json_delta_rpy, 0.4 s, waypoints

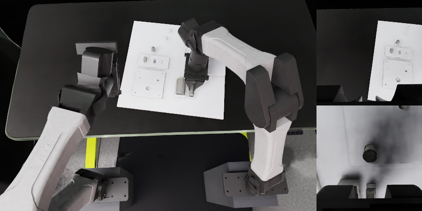R 329 -77 38, 2 0 -100, -18 -98 0, 11. L 295 188 160, 70 1 -71, -1 -100 -2, 25. Camera -8 54 786, 35 -1 -94, -4 -100 0

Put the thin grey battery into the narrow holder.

{"right": {"position": {"x": -3.1, "y": -4.4, "z": -9.1}, "rotation": {"roll": -0.6, "pitch": -4.0, "yaw": 0.2}, "grip": 0.00}, "left": {"position": {"x": 0.1, "y": 0.1, "z": 0.1}}}
